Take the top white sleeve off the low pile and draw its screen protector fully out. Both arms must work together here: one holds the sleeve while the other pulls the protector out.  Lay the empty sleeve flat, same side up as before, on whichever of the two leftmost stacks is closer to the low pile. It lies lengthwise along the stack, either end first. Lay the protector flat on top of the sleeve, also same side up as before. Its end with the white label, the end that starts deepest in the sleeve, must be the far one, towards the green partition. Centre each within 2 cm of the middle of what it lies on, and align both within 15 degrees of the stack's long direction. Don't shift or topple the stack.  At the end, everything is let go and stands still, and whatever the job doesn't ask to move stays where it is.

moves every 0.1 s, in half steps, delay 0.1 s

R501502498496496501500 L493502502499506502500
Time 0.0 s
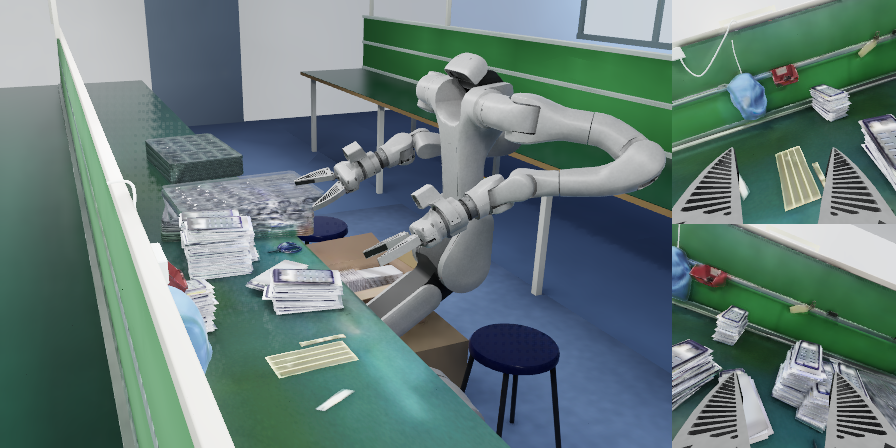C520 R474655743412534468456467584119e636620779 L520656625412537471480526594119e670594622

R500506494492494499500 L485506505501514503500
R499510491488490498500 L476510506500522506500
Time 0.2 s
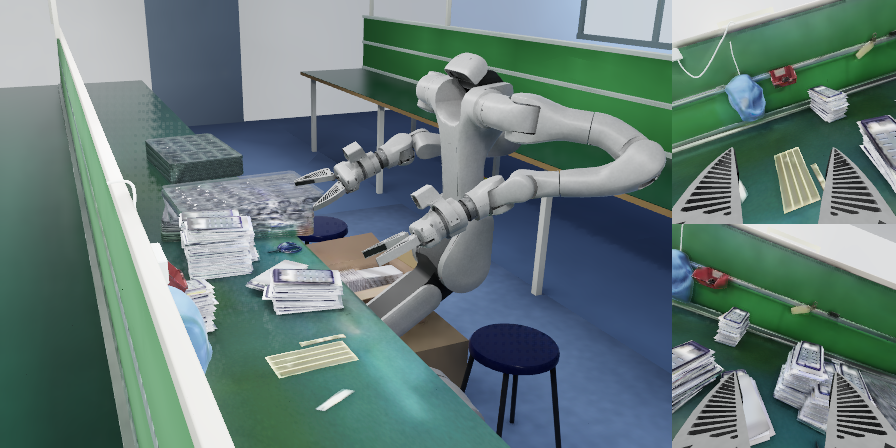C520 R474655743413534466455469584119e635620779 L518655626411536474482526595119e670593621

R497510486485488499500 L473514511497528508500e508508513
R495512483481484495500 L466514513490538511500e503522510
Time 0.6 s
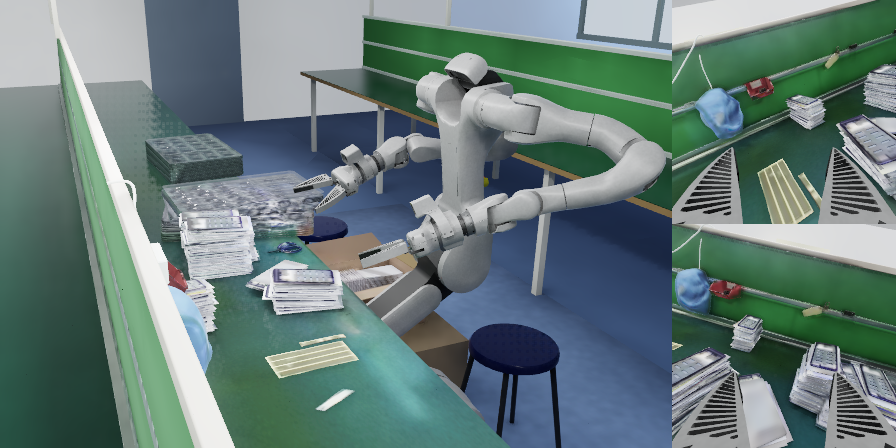C520 R474658739419532450443483581119e629628781 L511659629404528498507530595119e669595620

R488524468478474479500 L458506521468556523500e446544455
R484524467480474474500 L461502526461558526500e431550450
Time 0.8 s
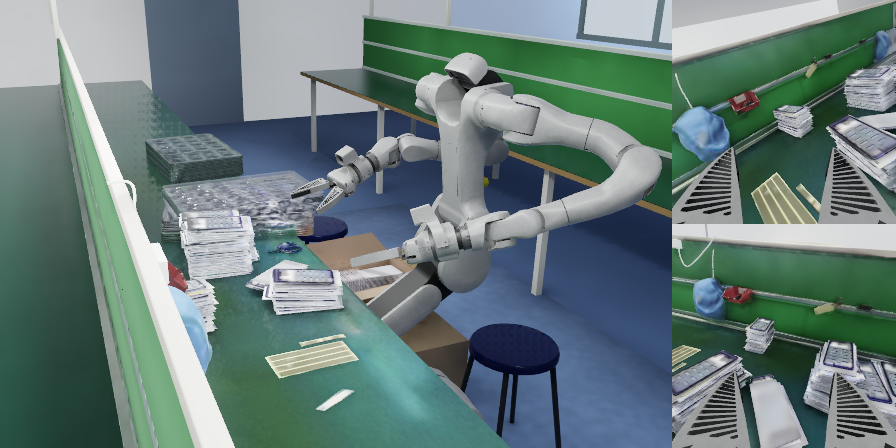C520 R474660737425534443437492577119e624633784 L509660631403524510519538591119e665597617

R481524470486474469500 L460496522455556531500
R480522467491474467500 L465494526450558533500
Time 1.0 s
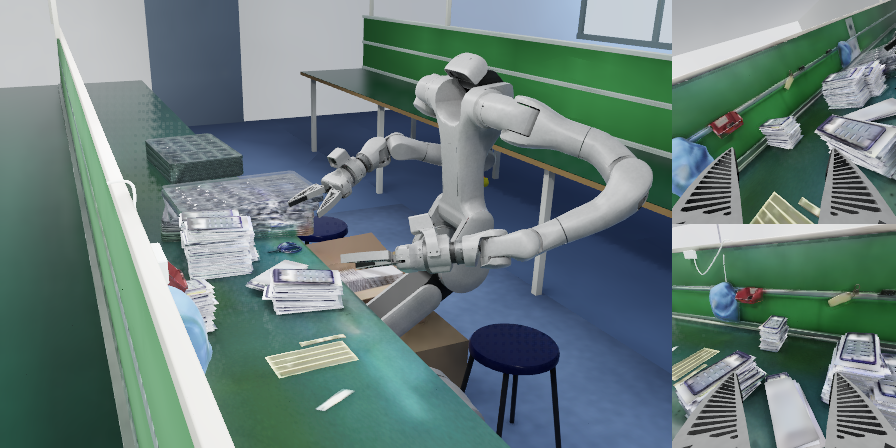C520 R473664733437538432429507570119e610643790 L505661635406516531534556575119e656603611

R477522468491474465500 L468492525445560535500
R477520470496474464500 L468488523440560538500
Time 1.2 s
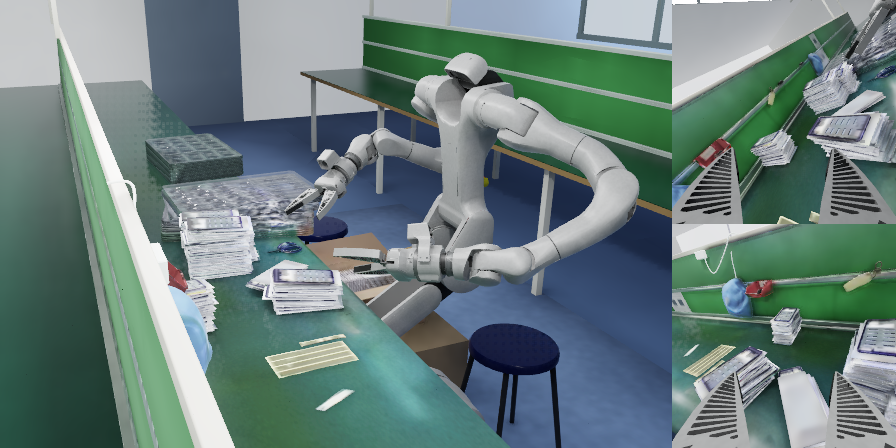C520 R473667730447542427425516564119e599648794 L503662638411514543540568561119e648606606

R475520476502474465500 L467484520437560539500
R474522478507476464500 L469476516436560543500
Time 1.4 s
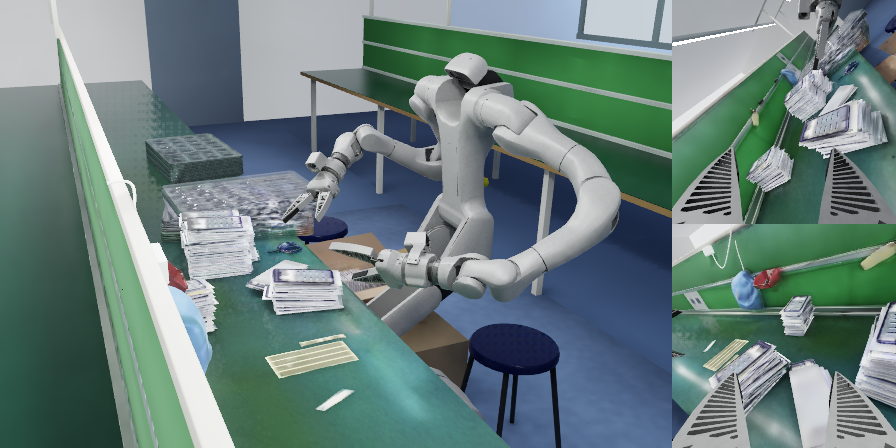C520 R472670727460547422422527557119e583651799 L502664642421515559542583536119e637608601

R475522476511476464500 L468472512433560544500
R473522482517478466500 L468468512433560544500
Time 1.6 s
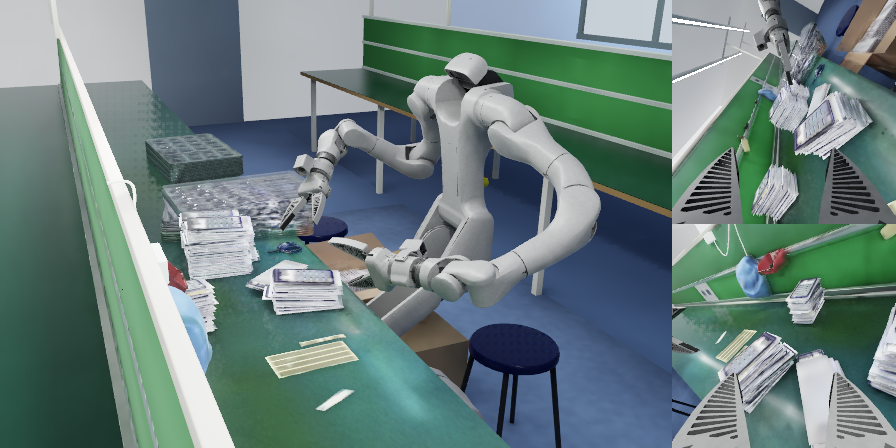C520 R470673724474554420422537551119e566651803 L501665645433521572536593506119e625611597

R469520487520480469500 L469468516433562544500e391480471
R469518493527482473500e340390559 L471470521431564543500e397434463
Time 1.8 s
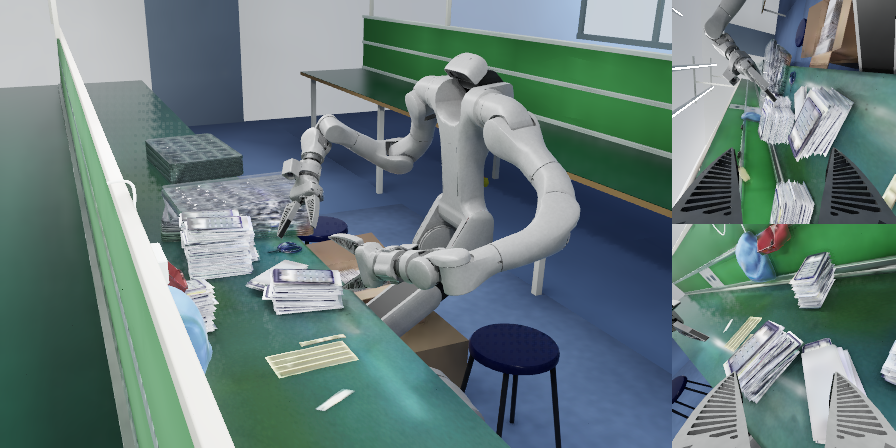C520 R470677720492562422424547545119e546644808 L499665648449533580517594472119e613611594

R461522509533484478500e344370550 L476476515425568543500e407408464
R455522520542486483500e347362523 L477478511419572541500e406402470
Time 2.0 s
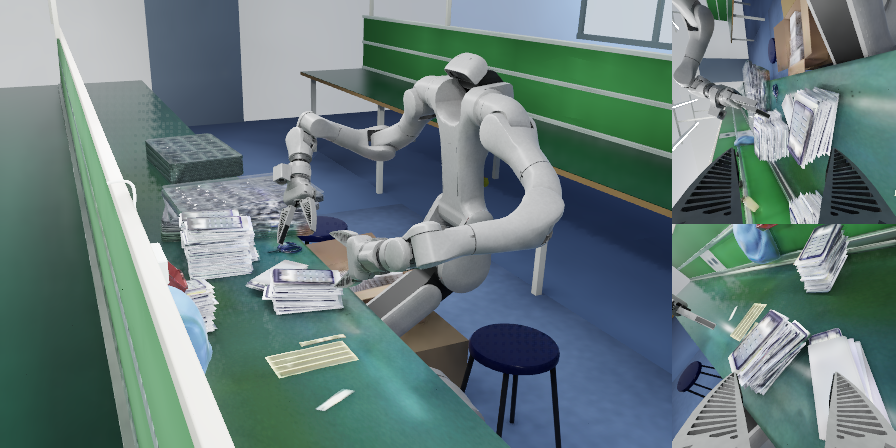C520 R472683718506570429426552544119e532634812 L498666651461545580499587450119e604605591

R435508526545488493500 L474476508415574542500e408404477
R437500522548488502500e365362473 L465468502416572538500
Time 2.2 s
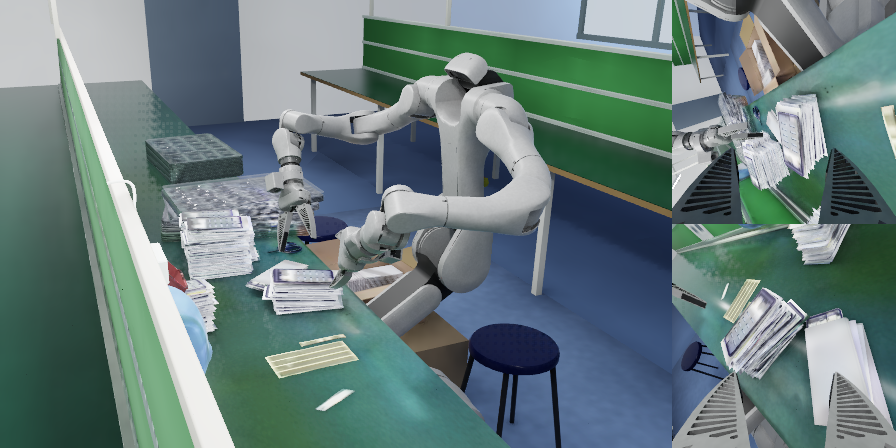C520 R470687720514578440427549547119e520624812 L499669652476565572474568431119e594597589

R439500523555488507500e368350452 L465470502420566533500
R440500530563488514500e377342441 L464474500427558525500
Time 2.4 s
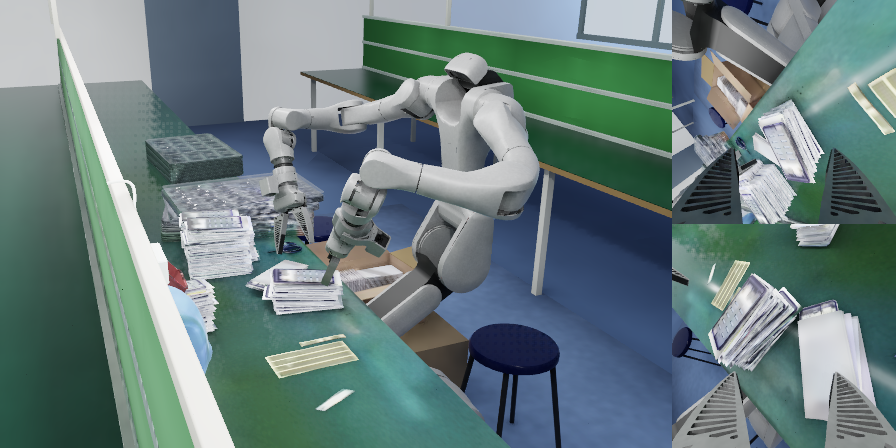C520 R469689720517583447426546549119e513617810 L498670653484577561457551425119e587590588

R439500540571488521500e382336421 L459474496430554522500
R438496548572488530500e398352416 L455474488436546517500e396364541
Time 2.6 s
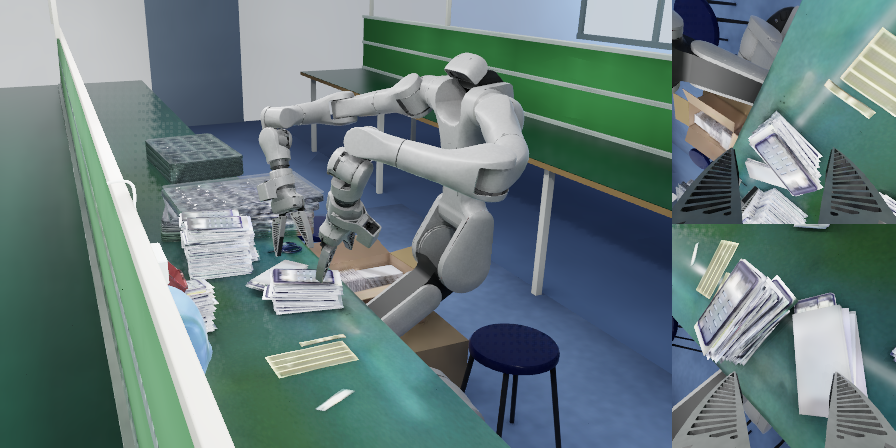C520 R469693720518591462423537552119e503608805 L498672653492591540437526427119e574576590

R433490555572488537500e414370414 L455472490444538514500e403372556
R434480548559490536500e437392426 L459470496462528512500
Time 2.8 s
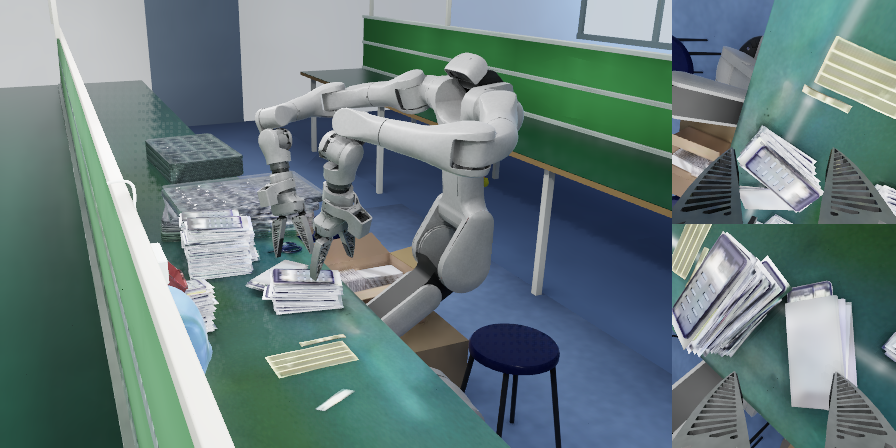C520 R468695723515596475420527554119e498601801 L496672652493596526429514431119e567568594

R445480535546492532500e455414441 L468478499472520507500
R458476510522494521500e476448466 L485492499484510503500e469460532
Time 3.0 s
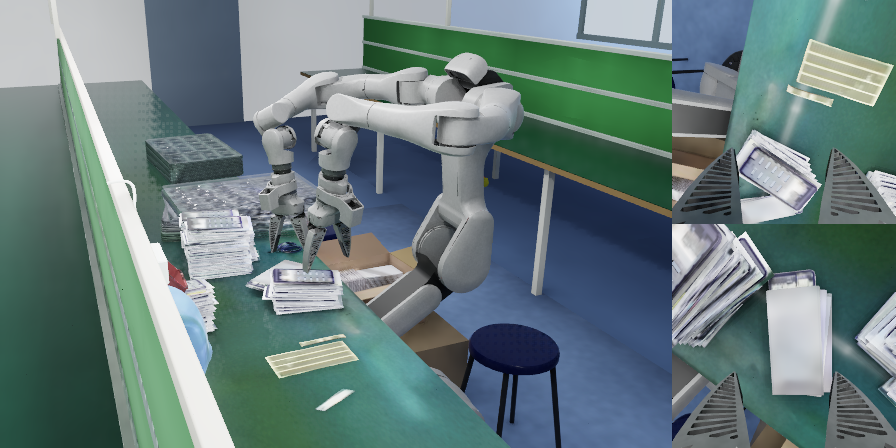C520 R465695729507600495417509555119e493593795 L493670652492599515423504437119e560560598

R476480491503496510500 L489490502495504502500
R493494495 L491494501
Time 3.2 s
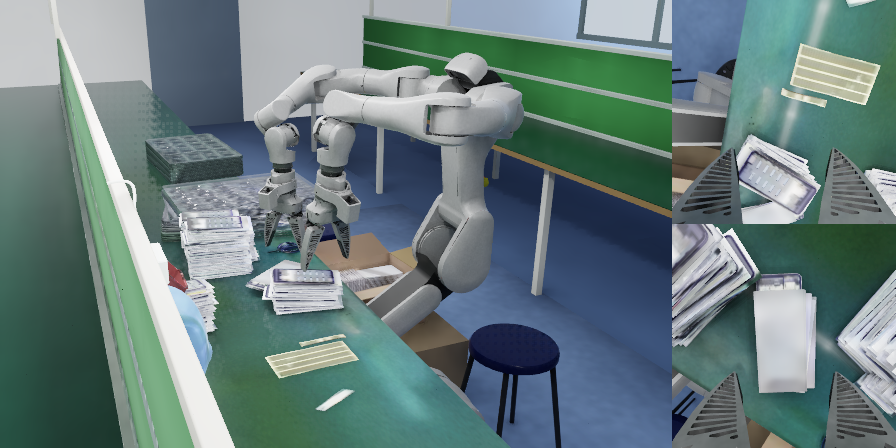C520 R461693729501600500416500554119e491589792 L492670652492599510421500439119e557556601

R496498499 L496498501
R496498499 L496498499
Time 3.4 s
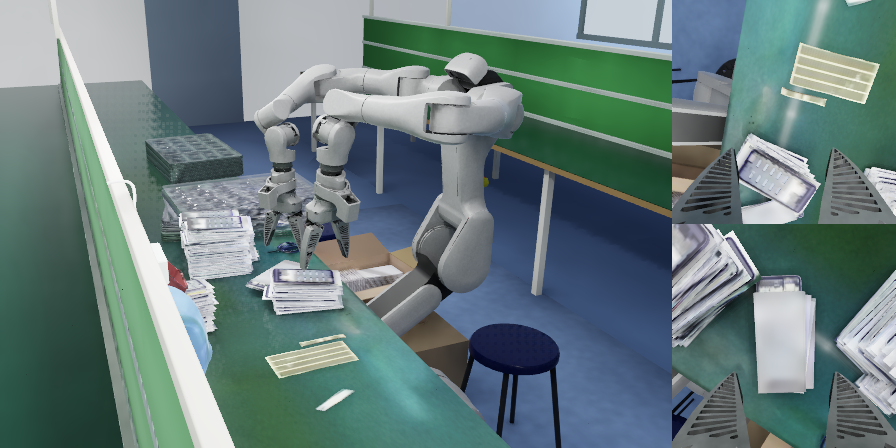C520 R461693729501600500416500554119e491588792 L492669652492599511421500439119e557556601

R496498499 L496500499
R496498499
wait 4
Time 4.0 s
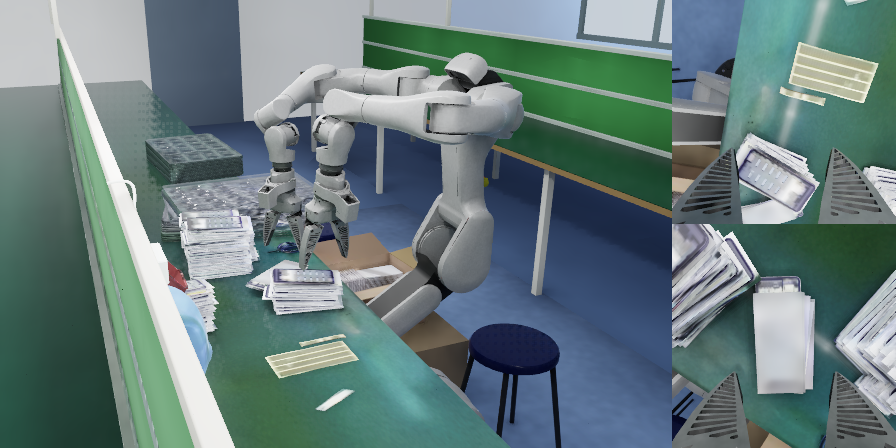C520 R461693729500600500415500553119e491589792 L492669652492599510421500439119e557556601

R503526497
R508550496500496500500
R516566497501494498492
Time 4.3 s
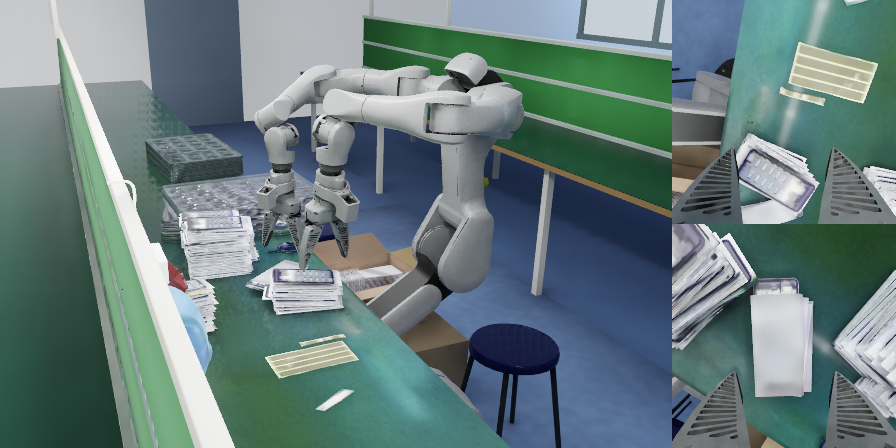C520 R460697729499600500415499553119e491590792 L492669652492599510421500439119e557556601

R520566497501494498492e499510491
R516552497e496498492
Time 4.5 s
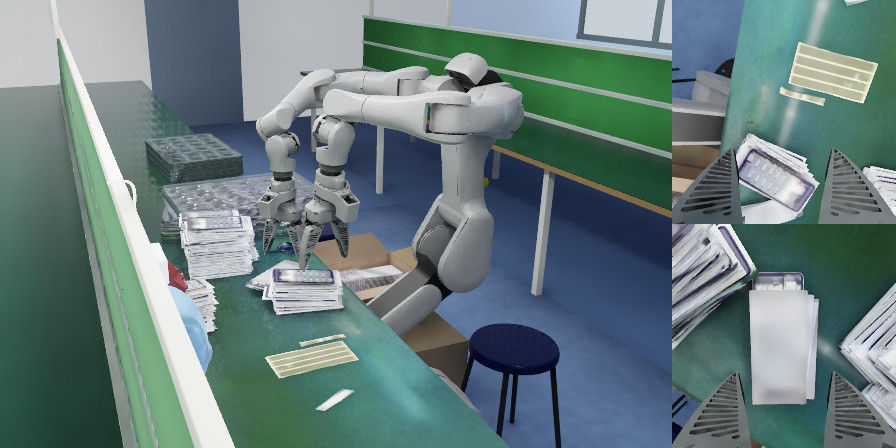C520 R461702729500600500414500551112e491592791 L492669652492599510421500439119e557556601

R502532494
R499522497
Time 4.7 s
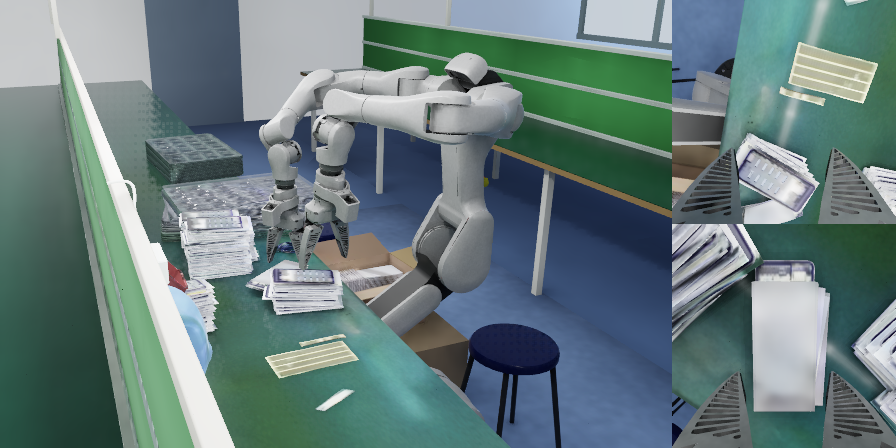C520 R461706727499600499414500550110e491592791 L492669652492599511421500439119e557556601

R507526505
R508522507501500496491e496490494
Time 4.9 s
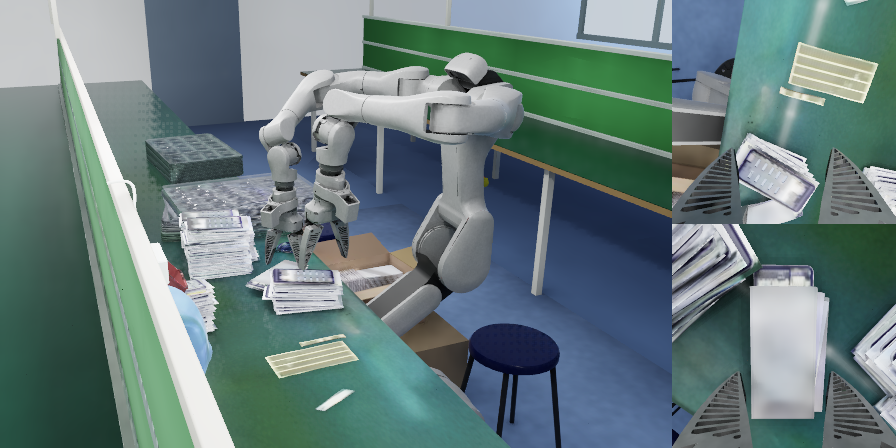C520 R461708727499600499414499550110e491592790 L492669652492599511421500439119e557556601

R508520507501500496491e496484494
R494504498501500503480
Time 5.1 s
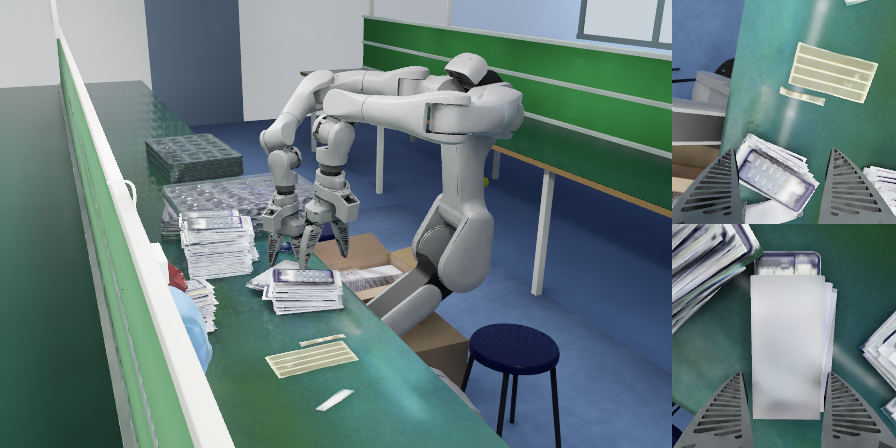C520 R463710728501600500414501550100e491592790 L492669652492599511421500439119e557556601

R496504501501500503485
R505504504501500498460
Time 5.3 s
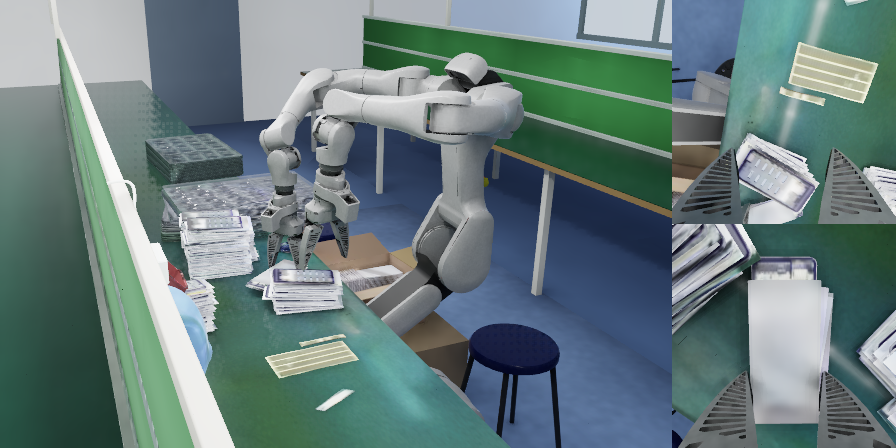C520 R462710728500600500414500550088e491591789 L492669652492599511421500439119e557556601

R505502504501500498460
R504502506501502498460e496484499
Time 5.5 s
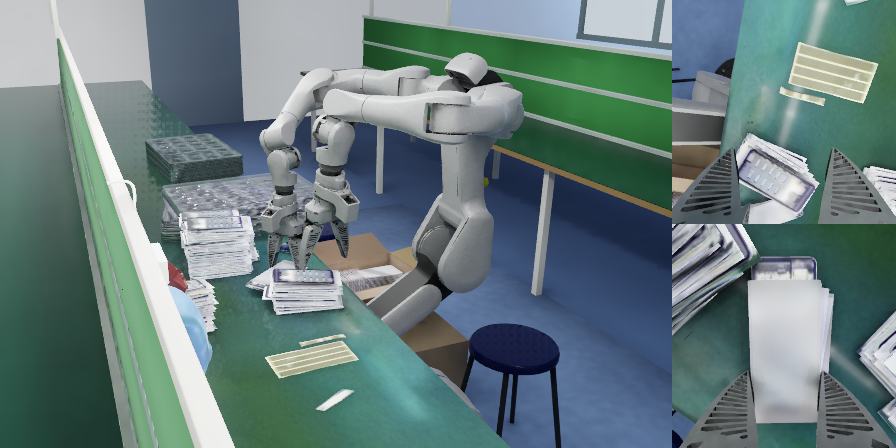C520 R462710727500600500414500550088e490590789 L492669652492599511421500439119e557556601

R504504506500502500460e496484499
R503502503
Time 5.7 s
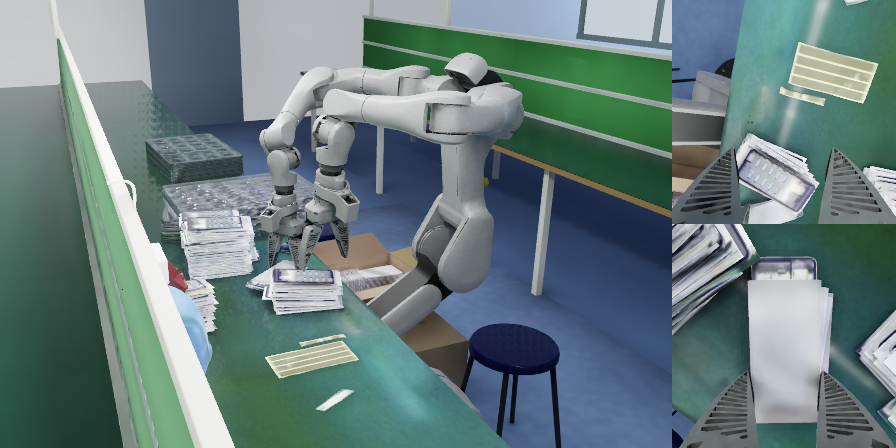C520 R462710728500600499414500551088e490589789 L492669652492599511421500439119e557556601

R505502504
R505504504
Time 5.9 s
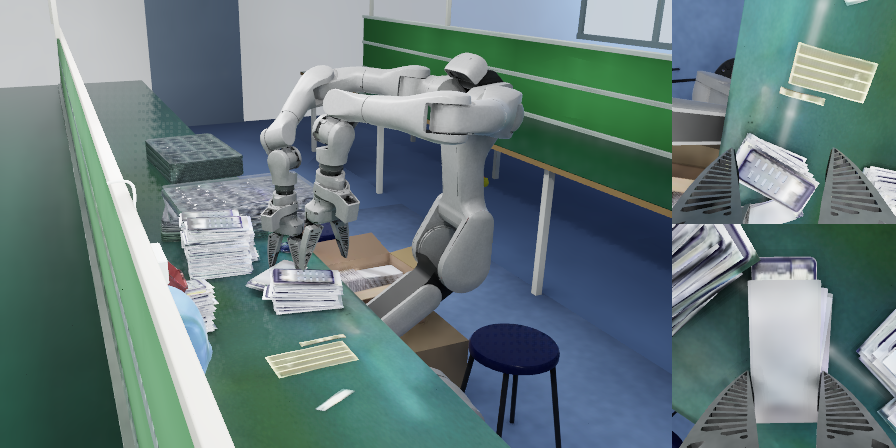C520 R461710728499600499414500551088e490589790 L492669652492599511421500439119e557556601

R506504502
R505504504
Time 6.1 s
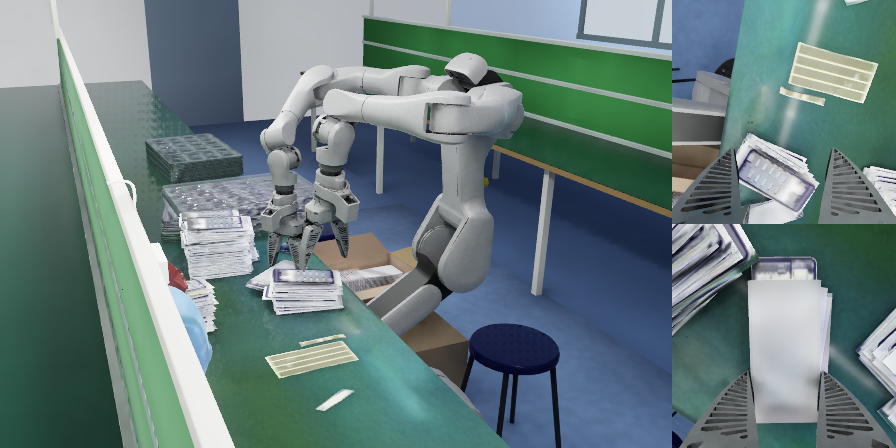C520 R462710728499600499414500551088e490589790 L492669652492599511421500439119e557556601

R503504503
R503502503
R503502503
R503502503
R503502503
R503502503
R503502503
R503502503
R503502503
R503502503
R514494520
R524488539
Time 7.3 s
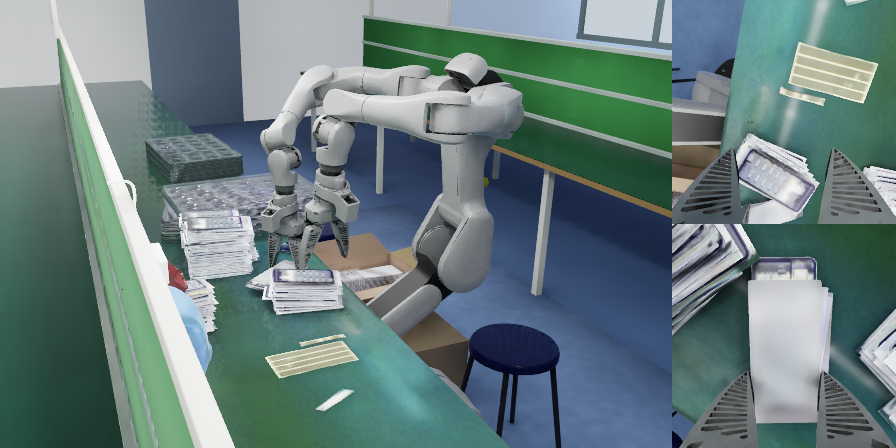C520 R462710728500600499414500551088e491588791 L492669652492599511421500439119e557556601

R517450534
R508416520
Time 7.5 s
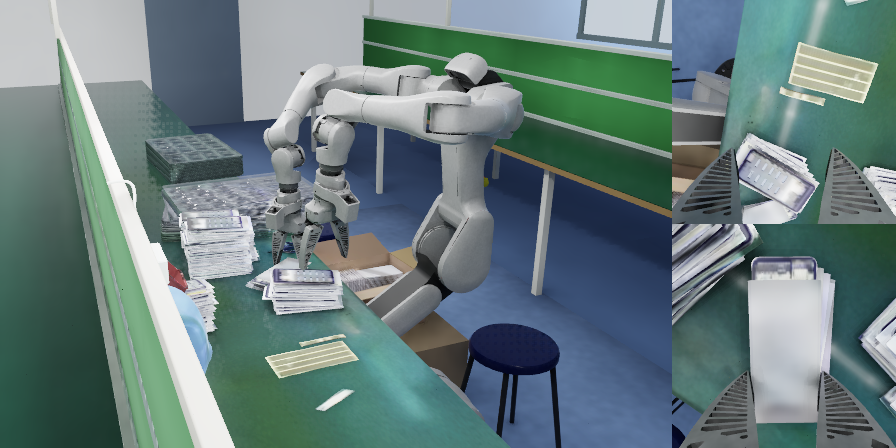C520 R466707733501600500414501551088e492586795 L492669652492599511421500439119e557556601

R497392509
R492384504e503428510
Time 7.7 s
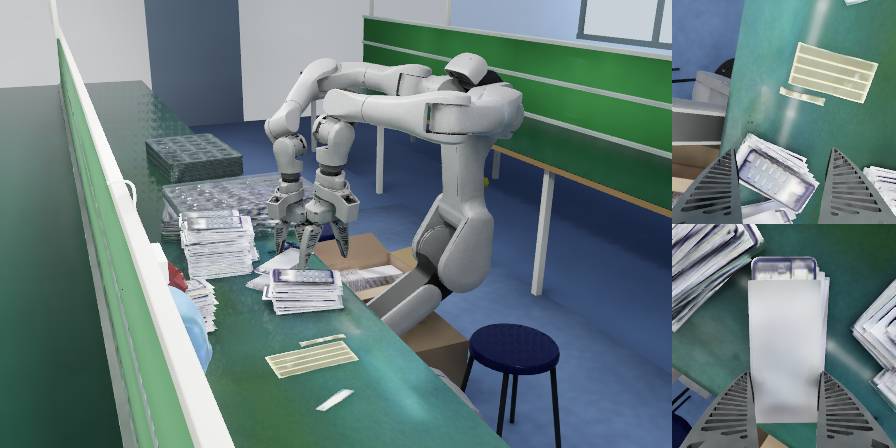C520 R467697734501600500414501551088e493581797 L492669652492599511421500439119e557556601

R489380496501496503490e500422500
R489378490501492503490
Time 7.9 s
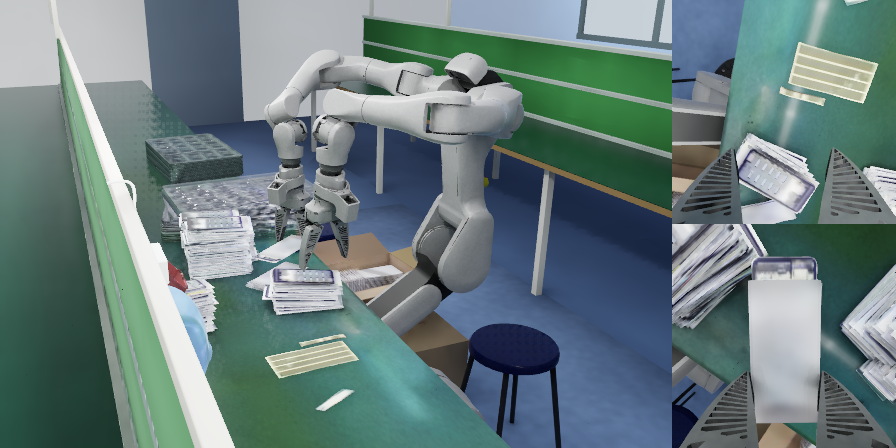C520 R467689734501600500414501551088e493576798 L492669652492599511421500439119e557556601

R490410464499474502490
R490440439499460504490
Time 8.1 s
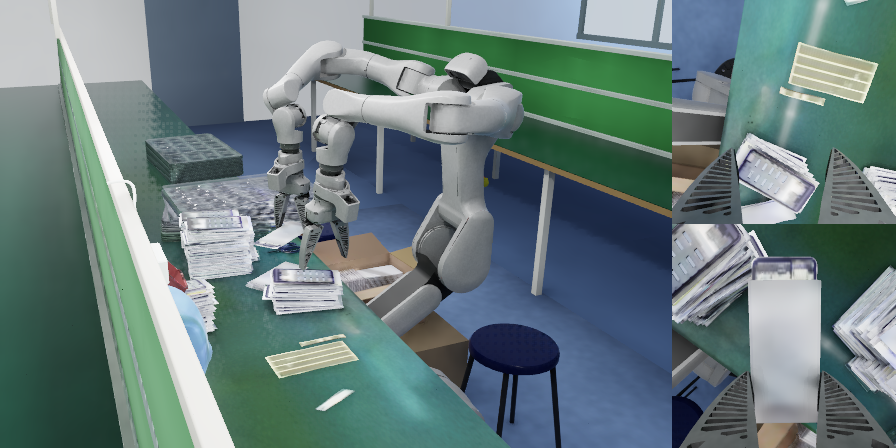C520 R466675731500600500410500544088e492570795 L492669652492599511421500439119e557556601

R501480432502452501490e477484439
R506500430503448499490e481484436
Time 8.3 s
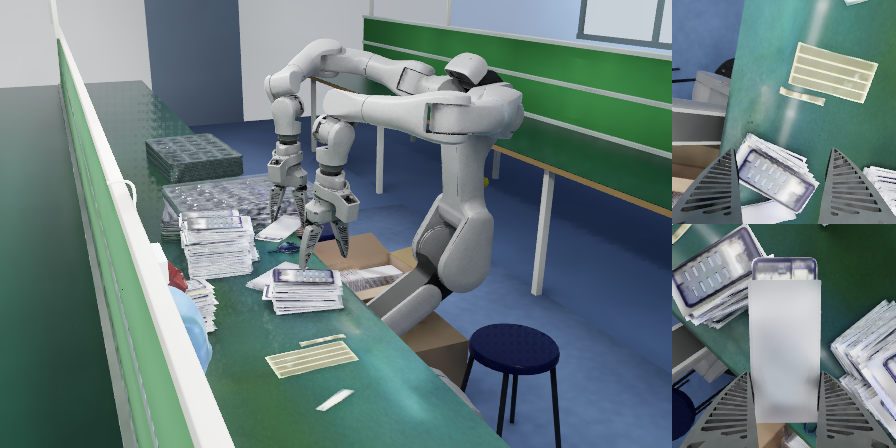C520 R465673726499600500406500533088e491569791 L492669652492599511421500439119e557556601

R505498421501446498490
R503494414498446499490
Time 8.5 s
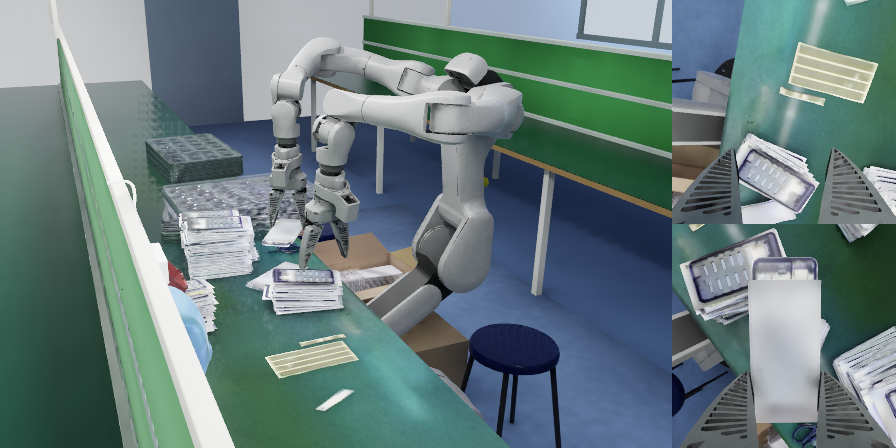C520 R465673718500600501401500511088e489567783 L492669652492599511421500439119e557556601

R505498415498446499490
R501498420500446500490e499456438
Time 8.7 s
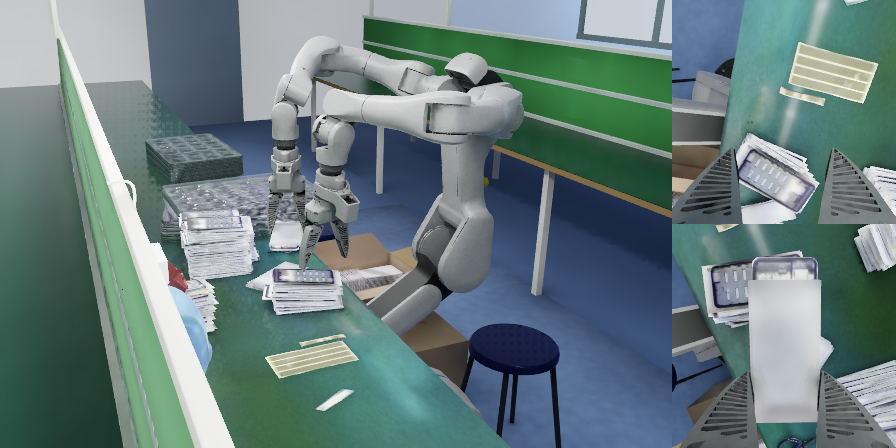C520 R465673712501600500400501497088e488565779 L492669652492599511421500439119e557556601

R496492416499446502490e502460437
R491488412499446504490
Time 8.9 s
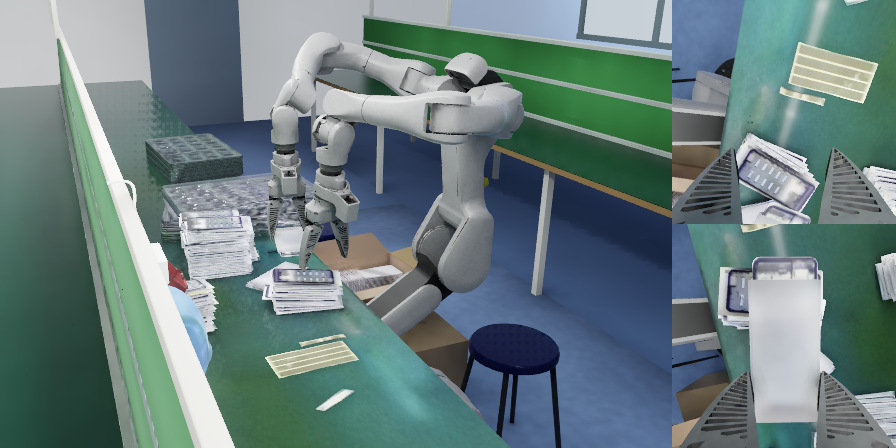C520 R465673702501600501404501474088e488561772 L492669652492599511421500439119e557556601

R495494420499448502490
R497496425500450500490
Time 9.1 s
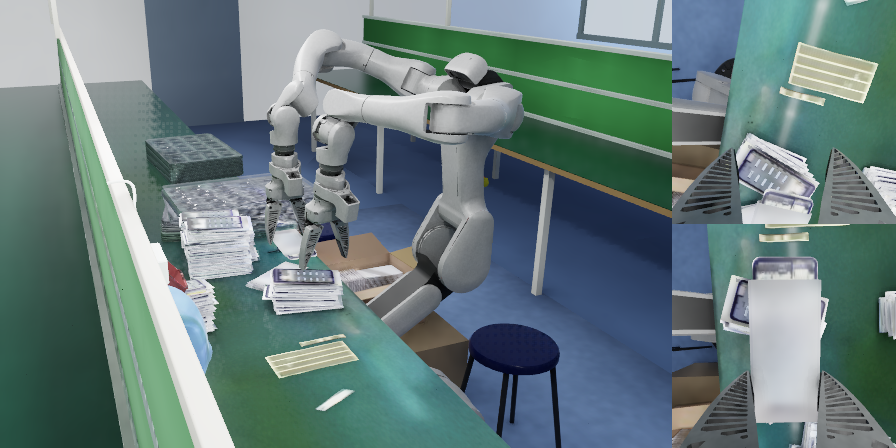C520 R465673694500600501410501457088e488560766 L492669652492599511421500439119e557556601

R498496442500462500490
R499498457500472500490
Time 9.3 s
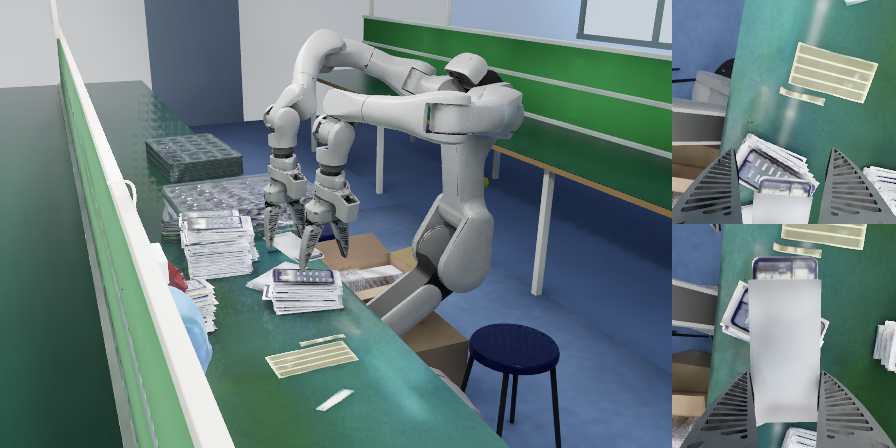C520 R465672688500600500417500444088e488559762 L492669652492599511421500439119e557556601

R500502481500486500490
R500504494e497510501
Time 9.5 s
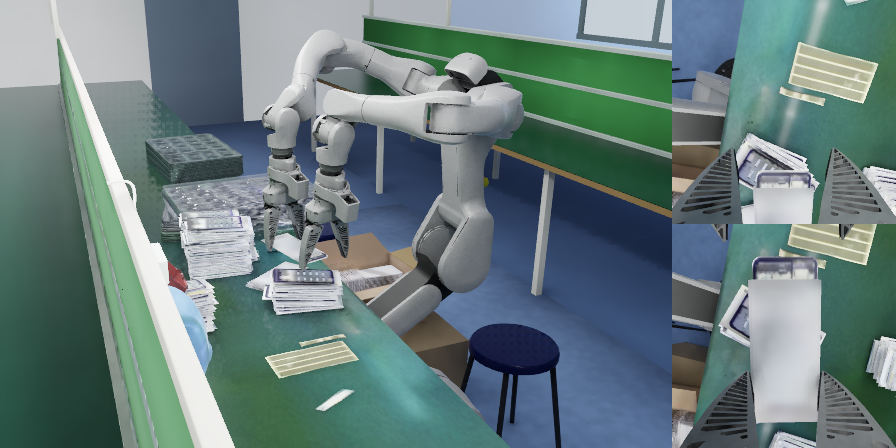C520 R465672685500600500420500439088e488560760 L492669652492599511421500439119e557556601

hold
hold
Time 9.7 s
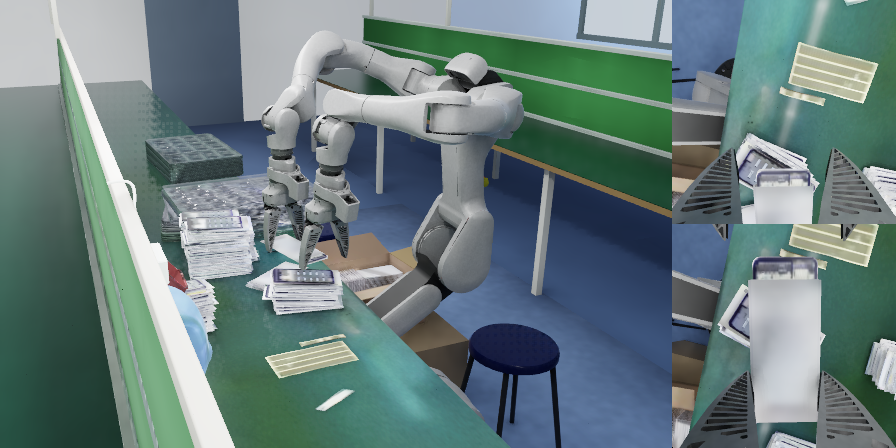C520 R464673686500600500421500439088e488560760 L492669652492599511421500439119e557556601

hold
hold
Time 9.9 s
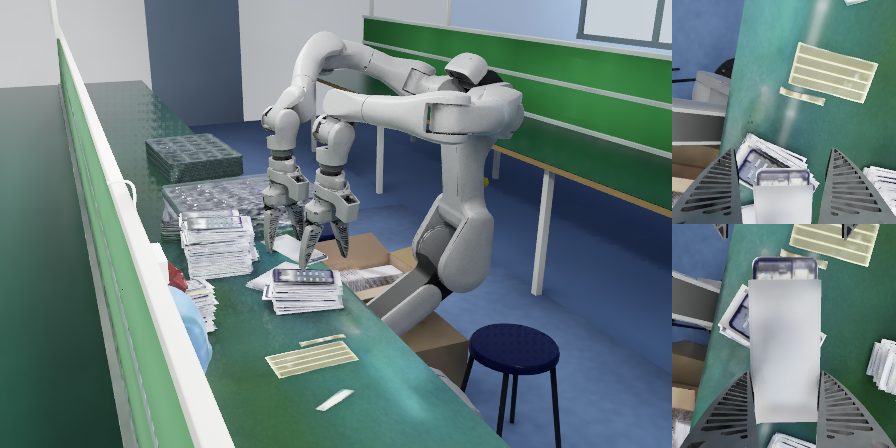C520 R465673685500600500421500439088e488561760 L492669652492599511421500439119e557556601

hold
hold
hold
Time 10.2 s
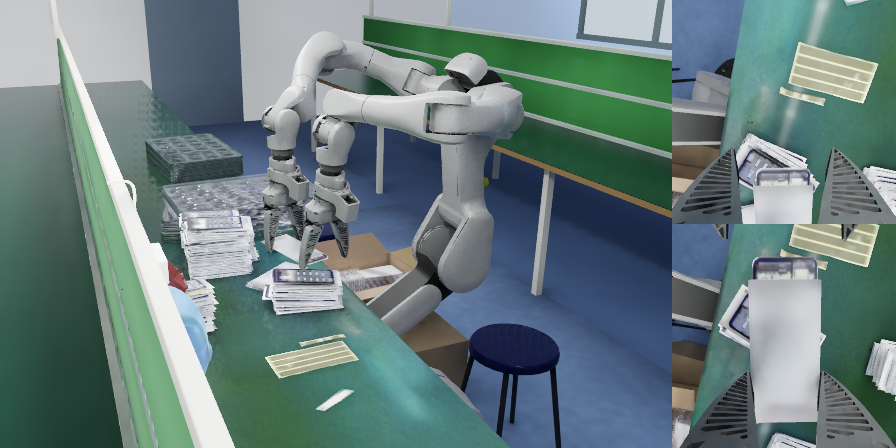C520 R465673685500600500421500439088e488561760 L492669652492599511421500439119e557556601

L492506510
L486512521
L485516529
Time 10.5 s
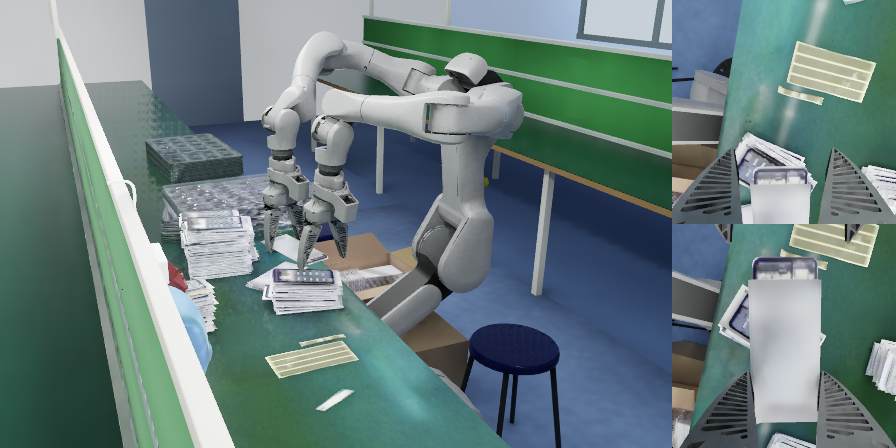C520 R465673685500600500421500439088e488561760 L490670652491599510421499439119e556556602

L487520529e471482528
L488518528501502498494e474474531
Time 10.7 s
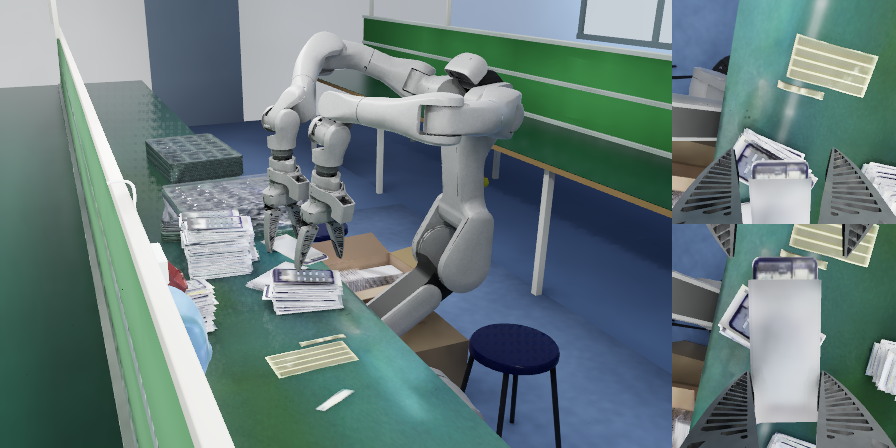C520 R465673685500600500421500439088e488561760 L489672655492599510421500439119e554556604

L473502527501502503494
L485502518501500503460
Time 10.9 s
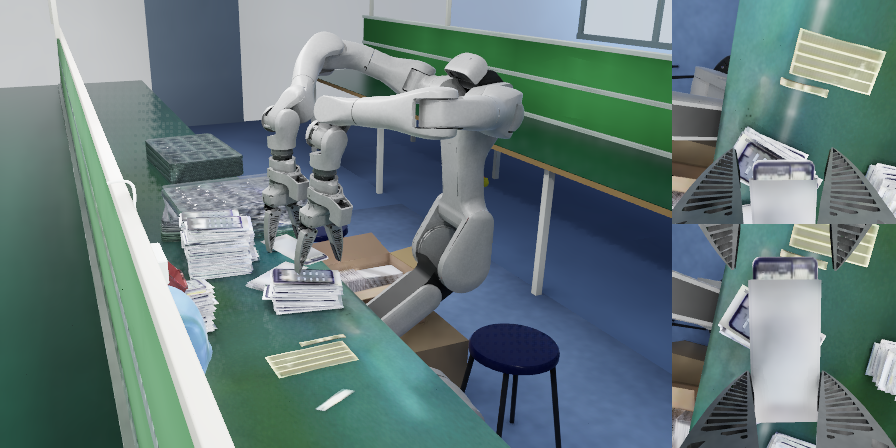C520 R465673685500600500421500439088e488561760 L487674657492599511421500439114e551554607

L498504510500500500460
L504502508501500498460e495476515
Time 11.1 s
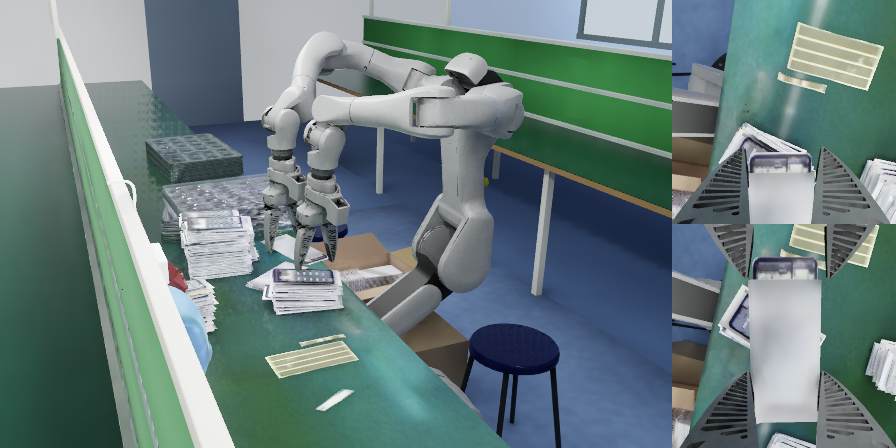C520 R465673685500600500421500439088e488561760 L486674658491599511421500439079e550553608

L502502505501502498460e497474514
L497492503500502500460
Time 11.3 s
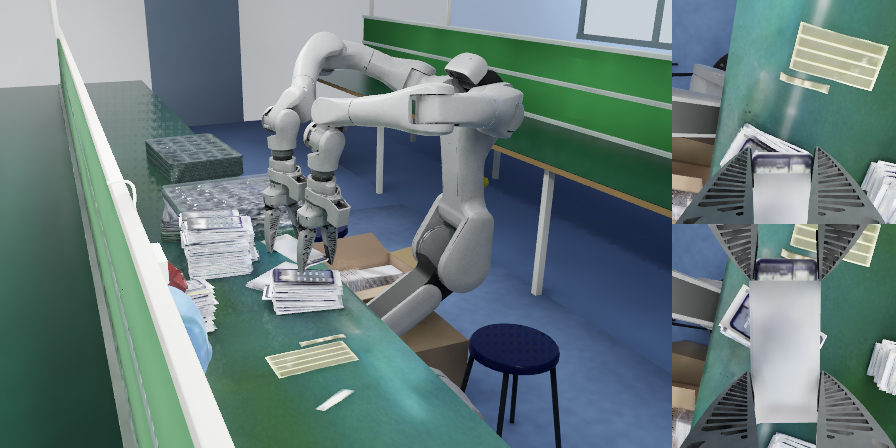C520 R465673686500600501421501439088e488561760 L487675658493599511421501439079e550552609

L496494505501500503460
hold
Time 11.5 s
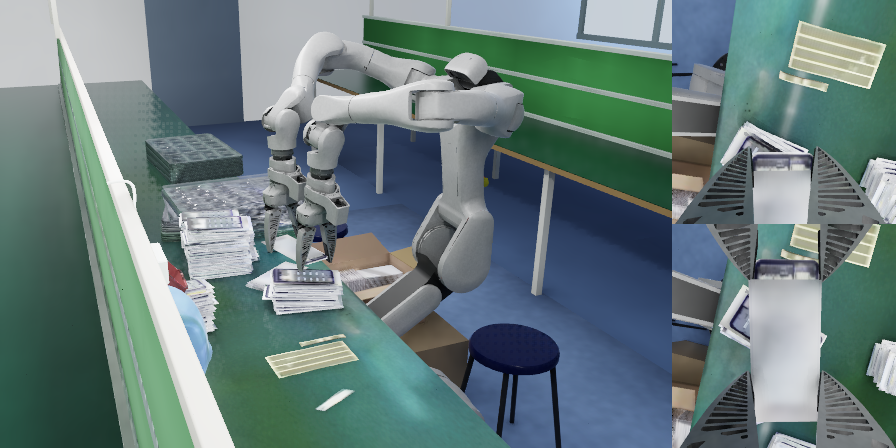C520 R465673685500600501421501439087e488561760 L486674659492599511421500439079e550551609

L504502501
L504502501
